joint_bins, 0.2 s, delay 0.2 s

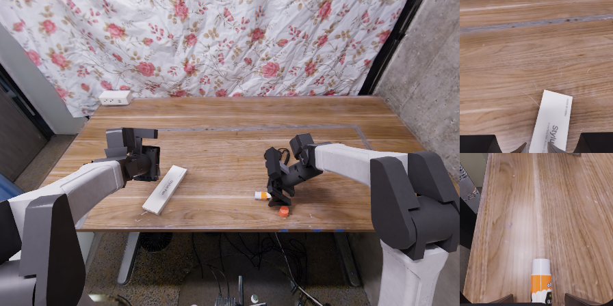R joints 10 121 83 -39 -43 -72, 402 -93 21, 5 70 -71, 100 -6 1, 65. L joints 7 101 65 -9 9 10, 446 285 90, 72 -7 -69, -11 -99 -1, 25. Camera 14 40 643, 69 0 -73, -1 -100 -1

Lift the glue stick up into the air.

128 128 128 128 128 128 85 129 128 129 127 130 129 225
